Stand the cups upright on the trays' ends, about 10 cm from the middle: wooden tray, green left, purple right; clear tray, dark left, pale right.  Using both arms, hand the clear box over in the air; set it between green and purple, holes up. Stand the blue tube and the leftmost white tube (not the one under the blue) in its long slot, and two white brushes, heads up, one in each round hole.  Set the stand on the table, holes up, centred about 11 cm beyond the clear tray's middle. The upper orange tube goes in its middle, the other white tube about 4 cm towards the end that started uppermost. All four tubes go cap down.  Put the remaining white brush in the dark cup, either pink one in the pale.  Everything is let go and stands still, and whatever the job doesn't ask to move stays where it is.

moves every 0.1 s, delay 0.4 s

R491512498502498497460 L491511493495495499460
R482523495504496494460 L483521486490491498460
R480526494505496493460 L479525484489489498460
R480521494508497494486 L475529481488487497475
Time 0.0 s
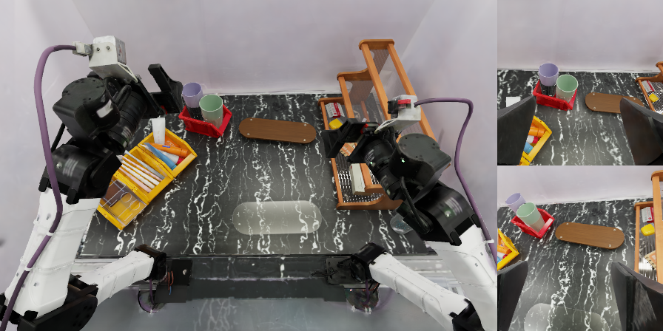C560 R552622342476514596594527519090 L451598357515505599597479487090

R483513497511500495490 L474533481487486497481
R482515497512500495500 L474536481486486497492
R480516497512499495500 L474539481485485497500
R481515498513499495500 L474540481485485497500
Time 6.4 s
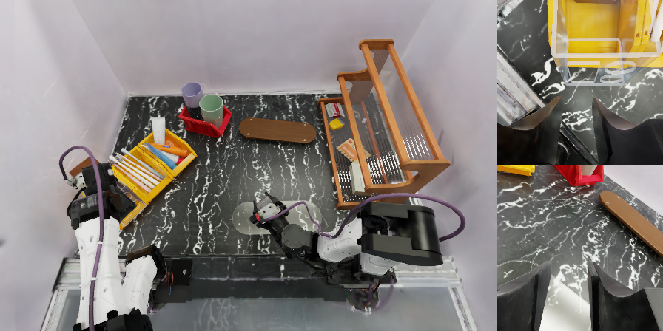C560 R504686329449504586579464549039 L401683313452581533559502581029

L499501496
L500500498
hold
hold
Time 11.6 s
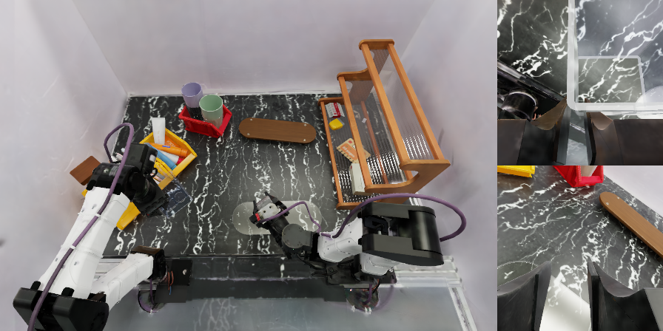C560 R504685329449504586579464549039 L436681318491597523578492563010

L540494516499502486491
L542493516500503485491
L549493517499505483491
L552495517498506483491
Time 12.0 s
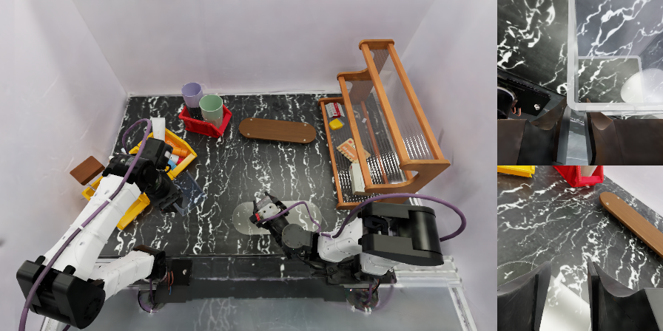C560 R504685329449504586579464549039 L447683321503598518580487559010

L549493517498505483491
L544492515499504485491
L533490512500502488491
L529489510500502489491
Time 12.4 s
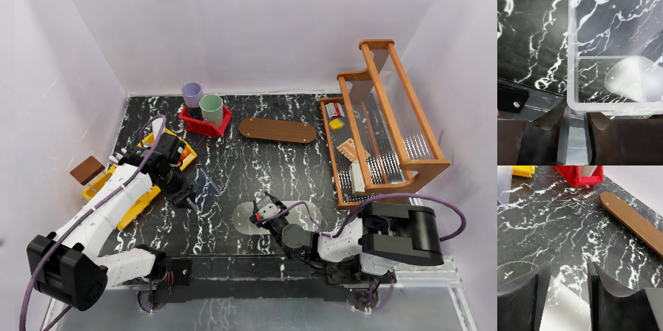C560 R504685329449504586579464549039 L457685324513598514581481555010

L526489508500502490491
L526489508499502491491
L524490507499502491491
L522489506499501492491
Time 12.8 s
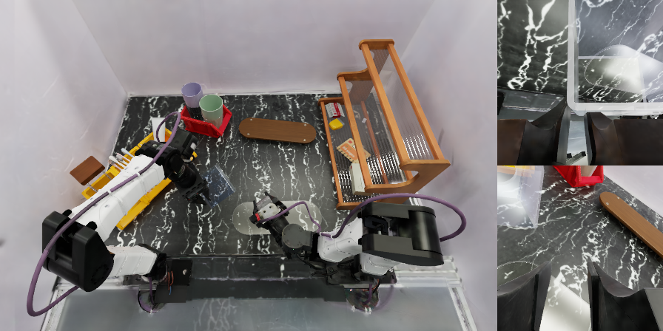C560 R504685329449504586579464549039 L466686328524597511581474552010

L520489505500501492491
L520489505500501493491
L520489505500501492491
L518489505500501493491
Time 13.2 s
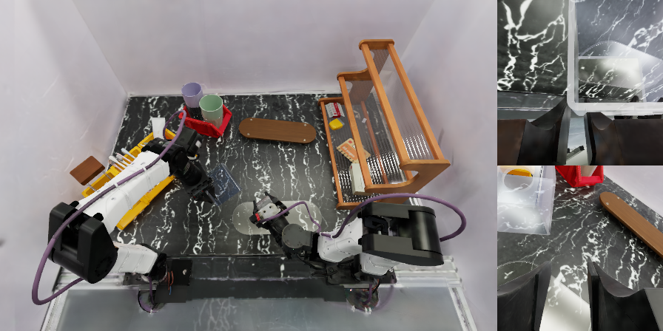C560 R504685329449504586579464549039 L470687329528596509581471551010

L515488504500500494491
L513488503500500495491
L512487502500500495491
L511488502500500496491
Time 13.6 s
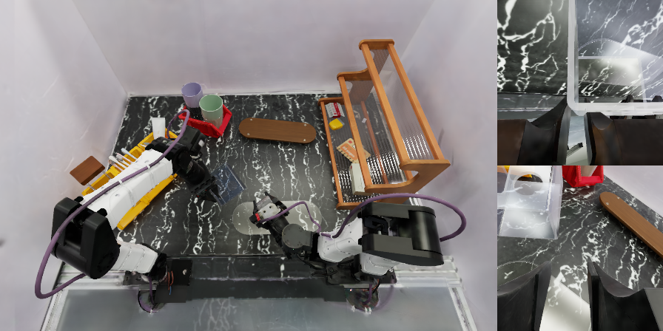C560 R504685329449504586579464549039 L473687330531595508581469550010

L511488502500500496491
L510488502500500496491
L510489502500500496491
L510489501500499496491
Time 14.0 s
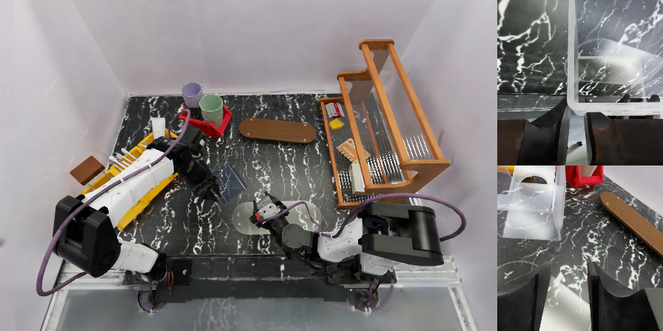C560 R504685329449504586579464549039 L473687330532595508581469550010

L509489501500499496491
L510489501500500496491
L509489501500500496491
L509489501500500496491
L509489501500500496491
L509489501500500496491
L509489501500500496491
L508490501500500497491
L506493499
L503498498
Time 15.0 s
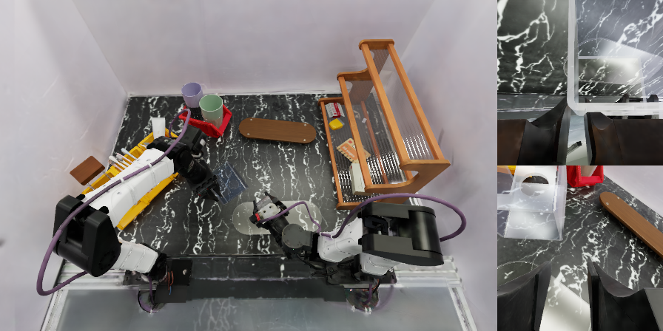C560 R504685329449504586579464549039 L474687330532594508581468550010

L500500497
L500501498
L499501498
L499501498
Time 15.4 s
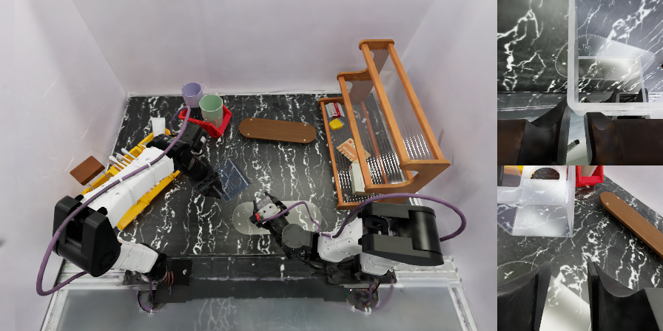C560 R504685329449504586579464549039 L476684331535593509580465549010

L499500498
L499500498
L499500498
R495500507 L499500498
R491499514500501501500 L499500498
R487499520 L499500498
R486502524500501500500 L499500498
R487505525 L500501498
R487506523
R489506519
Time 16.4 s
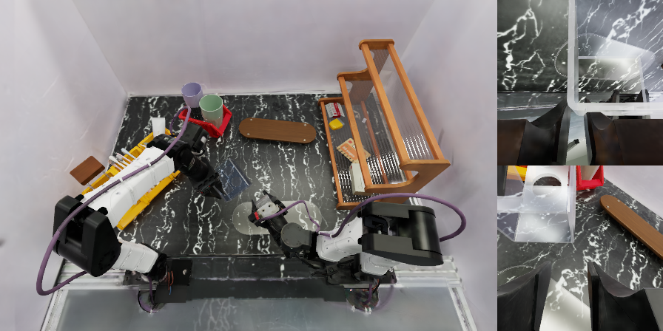C560 R501683332450502586581466548039 L476684331535593509580465549010

R491507516
R493507513
R494507513
R495508512
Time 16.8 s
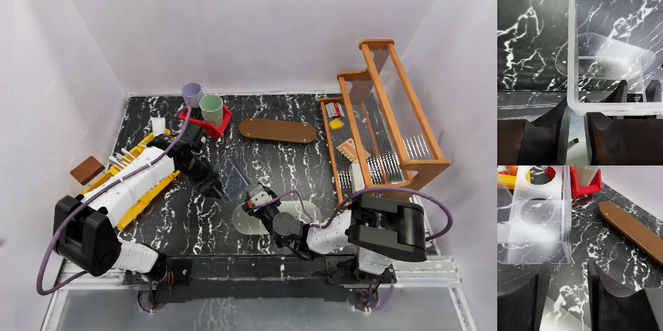C560 R498683338450501587582467547039 L476684331535593508580466550010

R496508511
R497509511
R496509511
R497508511
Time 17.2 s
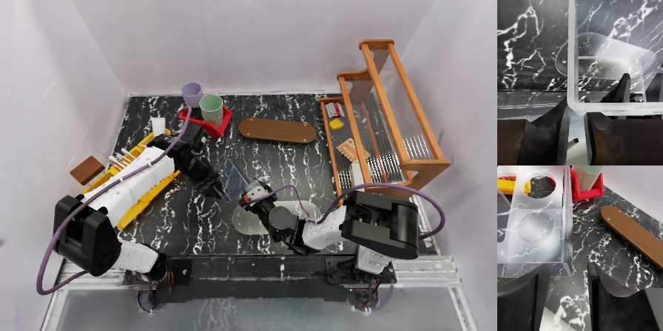C560 R496683341449501586581467548039 L476684331535593508580466550010

R497507509
R499505507
R499504506
R499503506
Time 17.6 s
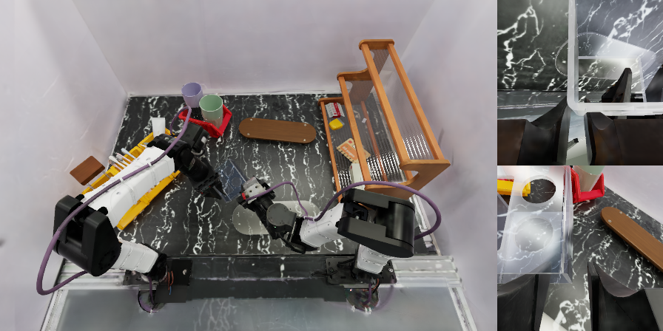C560 R495684342449502586581466548039 L476684331535593508580466550010

R499503506501500500461
R499504506501500500461
R500503506501501500475
R500503505
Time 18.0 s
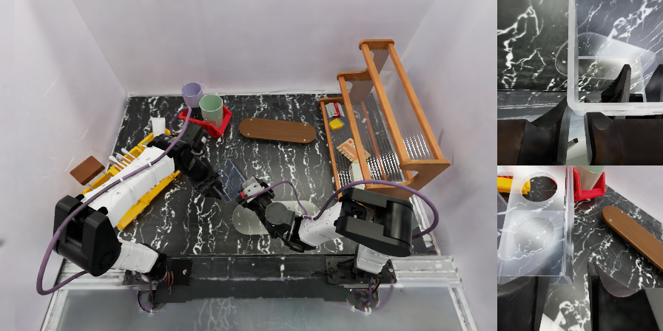C560 R495684342449503586580466549039 L476684331535593508580466550010

R500502505
R500502505
R500502506
R500503505
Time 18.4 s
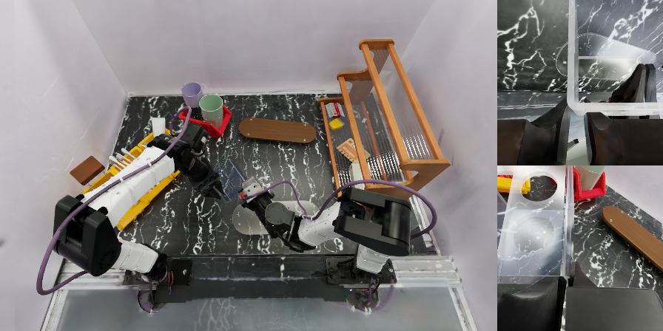C560 R494684343449503586580466549004 L476684331534594508580466550010

R500502505
R500502505
R500503505
R500502505
R500502505
R500502505
R500502505
R500502505
R500502505
R500502505
R501501504
R501501504 L501499498499500498521
R501501503 L501499498499500498521
R501501503 L501499498499500498519
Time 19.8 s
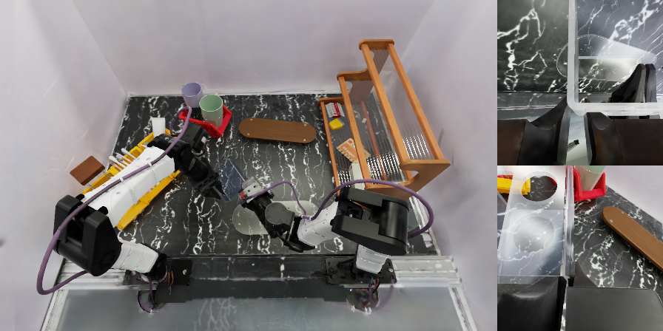C560 R494685343449502586581466548004 L475684331533594509580467550010

R500498502 L496502501
R500494501500500503497 L494503502502499504500
R499493501500500504497 L493504503502498504500
R499493501500500504497 L493503503502498504500
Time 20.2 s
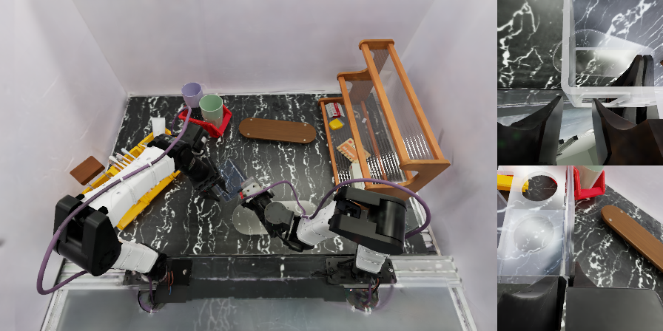C560 R495686344450504586580463548004 L477683330538592506579464549029

R499492501500500504497 L488490502502498504500
R499492501500500504497 L482476500502498504500
R499492501500500504497 L482474500502498504500
R499491501500500505497 L473468501504498507500
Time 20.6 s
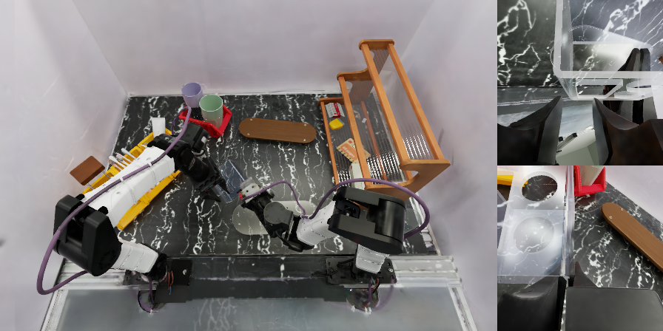C560 R495687344450504586579462548004 L478683330539592506579464549029

R499491502501500505497 L464470499504497510500
R499490502501500505497 L461474498503496512500
R507490514498504507497 L453478499505495515500
R516490526496509509497 L447483498505494518500
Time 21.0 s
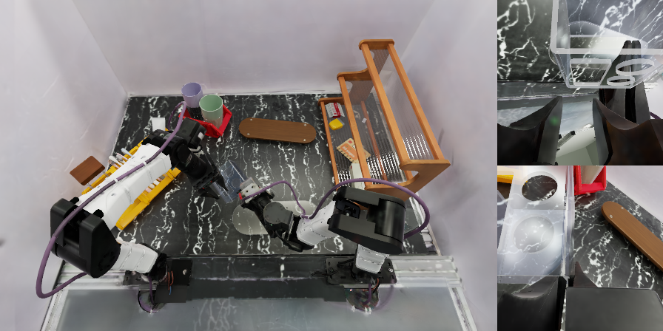C560 R495687344450505586579462548004 L476676330539592508578462550029

R523490537494513511497 L441486500506492521500
R518489528495510511497 L451491500505494518500
R517487527495510512497 L450493500505494519500
R517486527494510513497 L448494500506494520500
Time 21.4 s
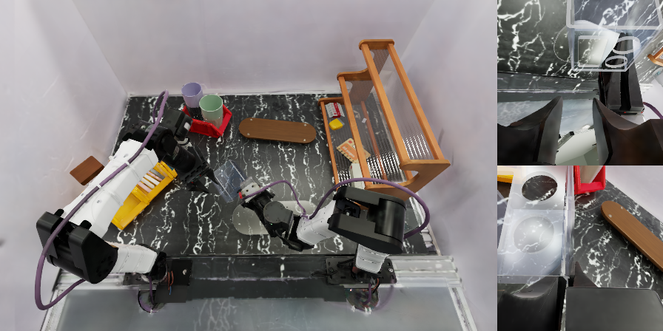C560 R497688346452506588580462546004 L468668331534593513578464552029

R521484534494513515497 L441492502507492522500
R517482528496510514497 L451493502506494519500
R518483527496511514497 L449492501506494519500
R518484527495511514497 L447494501506494520500
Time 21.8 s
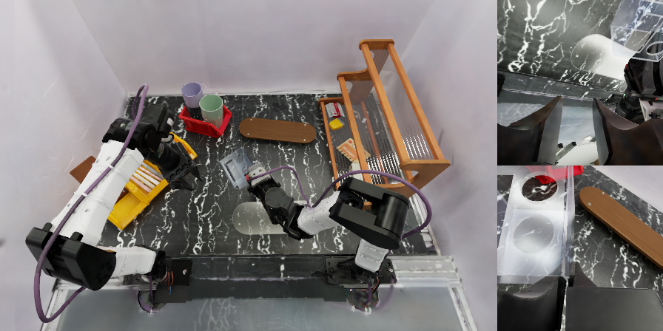C560 R504690358465511593587467537004 L455665331522596519577471556029

R521483534494513514497 L440493502507492522500
R518481528496511513497 L450493501506494519500
R518483527496511513497 L450493501506494520540
R518486527496511513497 L447493501506493520540
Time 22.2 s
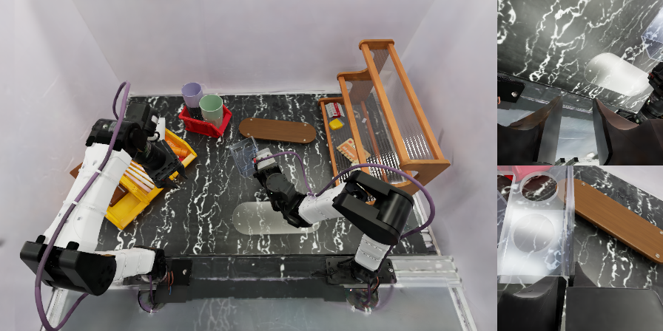C560 R510690366474515595592473530004 L446663332512596525577475559029

R522486533495513513497 L440492502507491522540
R518485528497511512497 L450493502506493519523
R519490528496512511497 L450493504506494520518
R518497527494511511497 L448494505506493521507
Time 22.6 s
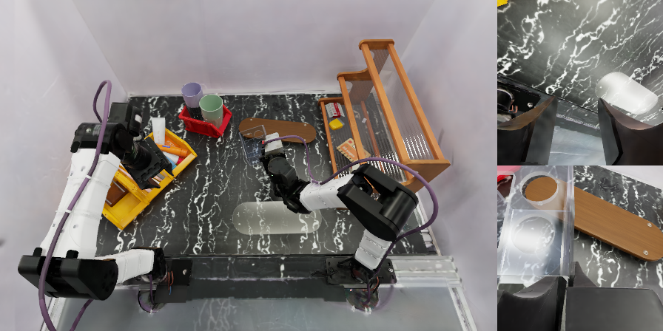C560 R516689375485520597596480519004 L435662333501595531575479563067

R522499533493513511497 L439494506507491522500
R519498527495511510497 L449495504505492520500
R520500526495512509497 L448497503505492520500
R518502526494512509497 L445497504505492521500
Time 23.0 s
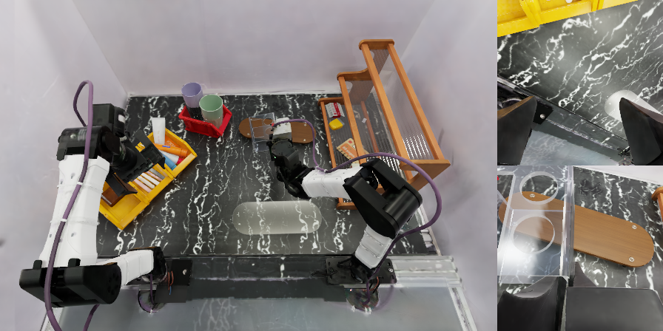C560 R522686385495522597599487508004 L424660333489593536573484566089

R518501530494513510497 L441498503506491522500
R517509524496511509497 L439497503506490523500
R513516514497508508497 L444497504506491522500
R506521505498505506497 L449498504505492520500
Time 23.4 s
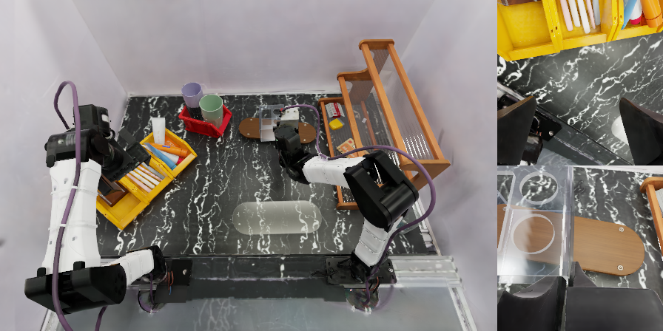C560 R529687395505529596600492497004 L413659335477589540570487570089

R501515502500503505497 L458497503503493517500
R500508502502503505497 L463497502503493516500
R500502502503503506497 L466496501503494515500
R500501502504503506497 L467498499502493514500
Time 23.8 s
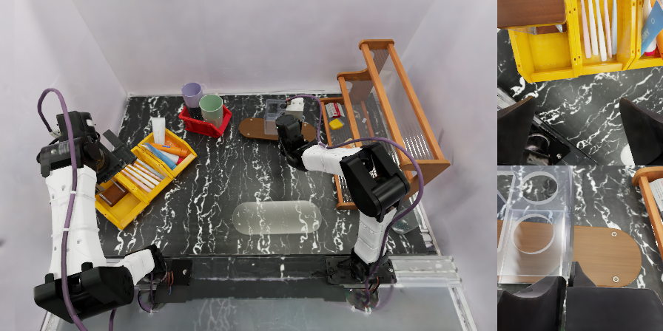C560 R534692401512534593599495489004 L401660335463582543567491574089

R500501502504503506497 L468497498501493513500
R500500502505502506497 L471496498501493512500
R500501502505502506497 L472497498501493512500
R501503501505502506497 L473498497501493512500
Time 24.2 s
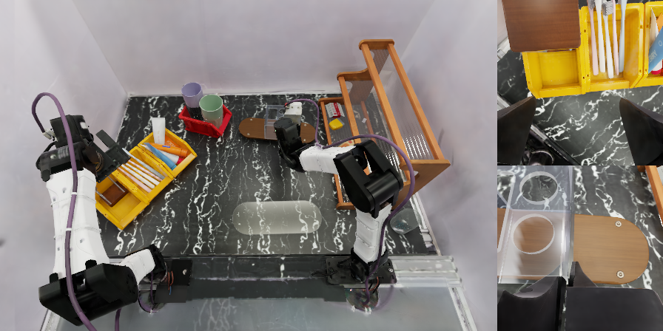C560 R534696401513537592599494489004 L395661337457578545566493575089

R501506500504502505497 L473498496501493512500
R502505499503502505497 L475496495500493511500
R503503499502502504497 L478494495500493510500
R503503497502502504497 L480494495500493509500
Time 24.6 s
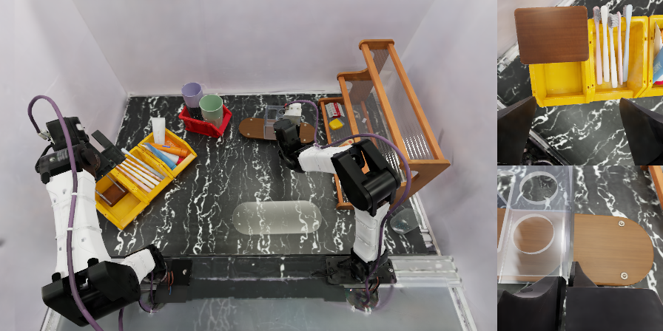C560 R533697402512535593599496488004 L392662338454576546565494576089

R503503497502502503497 L482495495499494508500
R503503497501502503497 L482495494499494508500
R504503497501502503497 L483496494499494508500
R504503497501502503497 L483496494499494508500
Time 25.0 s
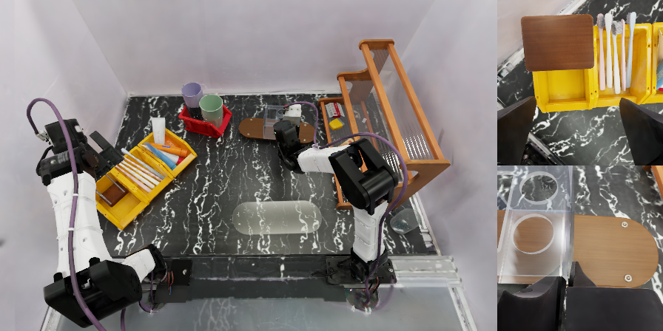C560 R533698403512534593599497488004 L390662338452574547565494576089

R504503497501502503497 L484496494499494508500
R503503497501502503497 L484496494499494508500
R504503497501502503497 L484496494499494508500
R504503497501502503497 L484496494499494508500
